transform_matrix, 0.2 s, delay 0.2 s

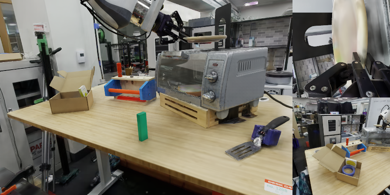R 694 -194 303, 56 -66 -50, -33 38 -86, 13. Camera -25 -445 296, 81 51 -29, 51 -86 -7
matrix: -0.761 -0.329 0.559 0.694 -0.649 0.380 -0.659 -0.194 0.004 -0.864 -0.503 0.303; gripper: 0.013

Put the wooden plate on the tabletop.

matrix: -0.769 -0.300 0.565 0.694 -0.639 0.369 -0.675 -0.196 -0.006 -0.880 -0.476 0.319; gripper: 0.000
